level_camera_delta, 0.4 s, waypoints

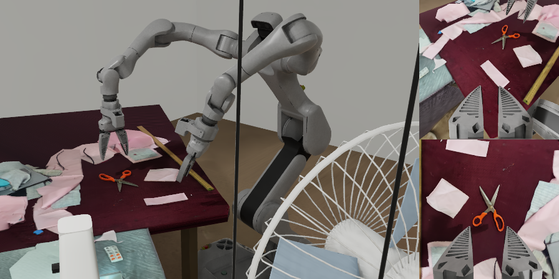R -402 725 1801, 0 100 -1, -85 0 -53, 95. L -98 698 1534, -39 91 15, 35 0 94, 46. Base. Camera 828, 0 34 94, 100 0 0

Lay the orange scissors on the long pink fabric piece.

R500500502500500500501 L500500500500500500502
